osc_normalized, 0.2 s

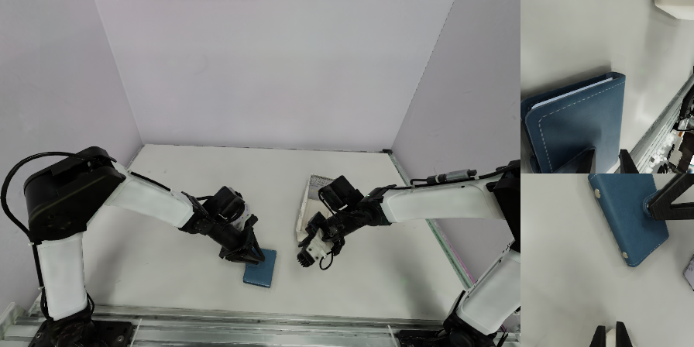R 225 -105 63, 7 56 -83, 56 67 50, 6. L 196 23 40, -12 -69 -71, -12 -70 70, 18. Camera -183 19 664, 76 0 -65, 2 -100 2

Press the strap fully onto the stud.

[0.095, -0.099, 0.010, 0.020, 0.102, -0.113, 0.84, -0.003, 0.014, -0.023, 0.166, -0.030, 0.001, 0.80]
